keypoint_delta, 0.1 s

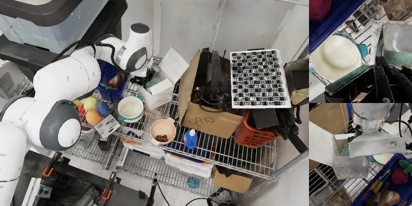R -46 909 685, -1 100 0, 83 1 56, 4. Camera 1038, 1 84 54, 100 -1 0

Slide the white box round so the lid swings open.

R501502500503500503496500498
